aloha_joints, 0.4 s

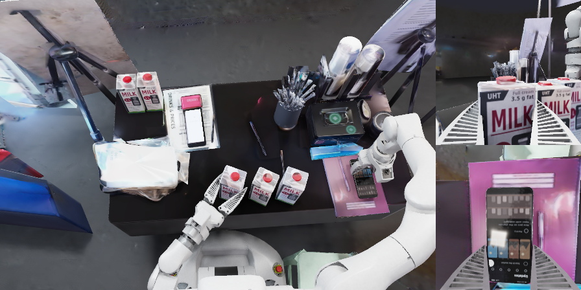R joints 62 -60 -143 -67 -79 62 -9, 467 -542 53, 2 -7 -100, -6 100 -7, 70. L joints 93 14 13 -126 0 -11 -21, 396 -33 173, 77 -64 1, -63 -77 -2, 82. Camera 27 20 1324, 41 0 -91, -3 -100 -1
[1.627, 0.245, 0.227, -2.192, 0.000, -0.183, -0.360, 0.68, 1.075, -1.048, -2.505, -1.173, -1.386, 1.084, -0.161, 0.58]

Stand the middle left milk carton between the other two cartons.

[1.615, 0.231, 0.258, -2.138, 0.029, -0.221, -0.345, 0.36, 1.025, -1.039, -2.513, -1.140, -1.412, 1.043, -0.196, 0.24]
